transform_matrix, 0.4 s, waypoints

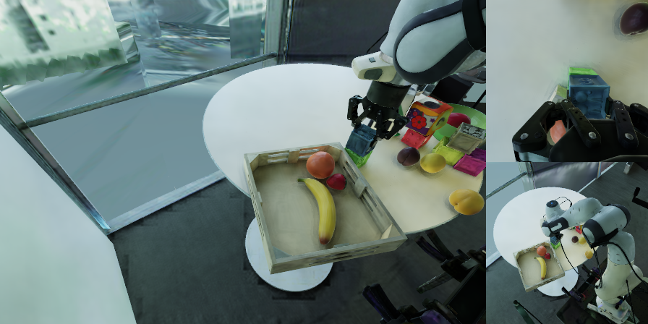R 549 -78 97, -1 1 -100, -99 -10 0, 50. Camera 315 453 503, 59 -37 -72, -53 -85 0
matrix: 0.102 -0.995 -0.005 0.549 -0.995 -0.103 0.014 -0.078 -0.015 0.004 -1.000 0.097; gripper: 0.050

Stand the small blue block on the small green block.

matrix: 0.105 -0.994 -0.005 0.548 -0.995 -0.105 0.001 -0.079 -0.001 0.005 -1.000 0.096; gripper: 0.065
